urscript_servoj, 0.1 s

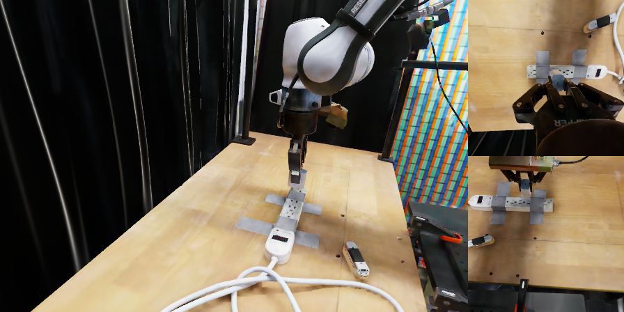R joints 14 17 -23 -134 12 145 -18, 486 -85 101, -8 2 -100, 1 100 2, 28. Camera 430 578 426, 29 -87 -40, -94 -33 4
servoj([0.2435, 0.2972, -0.4017, -2.3411, 0.2057, 2.5291, -0.3150])
rq_move(173)

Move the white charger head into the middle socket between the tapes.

servoj([0.2754, 0.2882, -0.3894, -2.3742, 0.2055, 2.5762, -0.2659])
rq_move(254)
